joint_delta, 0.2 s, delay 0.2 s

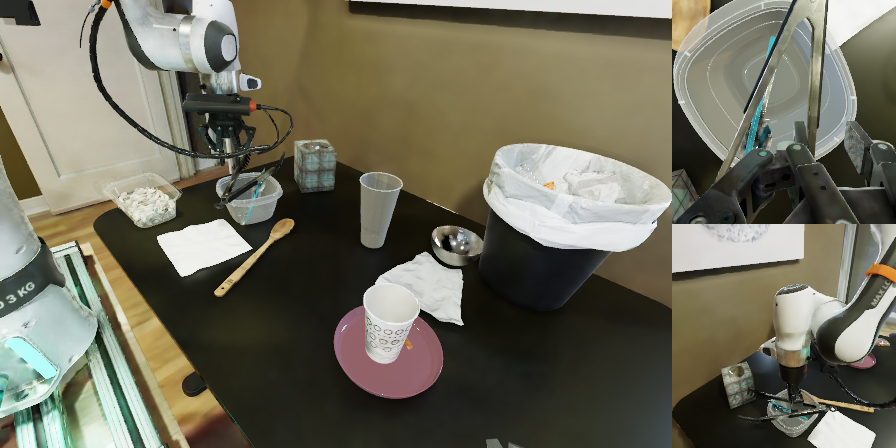R joints 18 22 17 -129 -11 150 -8, 440 315 152, -1 0 -100, -77 64 0, 35. Camera 90 -447 501, 58 60 -55, 74 -67 6

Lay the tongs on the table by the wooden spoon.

R525566467518467551538499
